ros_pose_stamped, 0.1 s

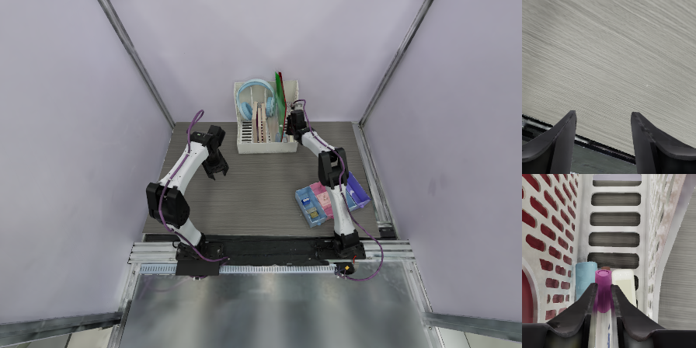R 643 -125 83, 84 12 -53, 6 -99 -14, 11. L 299 221 170, 18 12 -98, 49 -87 -1, 42. Camera -167 10 966, 50 2 -86, 0 -100 -3
right_pose: {position: {x: 0.6426, y: -0.1250, z: 0.0831}, orientation: {x: -0.874, y: 0.009, z: -0.480, w: 0.076}}
right_gripper: {position: 0.0113}
left_pose: {position: {x: 0.2990, y: 0.2207, z: 0.1700}, orientation: {x: -0.961, y: -0.253, z: -0.105, w: 0.033}}
left_gripper: {position: 0.0416}

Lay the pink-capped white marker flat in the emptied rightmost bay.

right_pose: {position: {x: 0.6437, y: -0.1249, z: 0.0880}, orientation: {x: -0.870, y: 0.009, z: -0.486, w: 0.077}}
right_gripper: {position: 0.0000}
left_pose: {position: {x: 0.2992, y: 0.2205, z: 0.1700}, orientation: {x: -0.961, y: -0.253, z: -0.106, w: 0.033}}
left_gripper: {position: 0.0409}
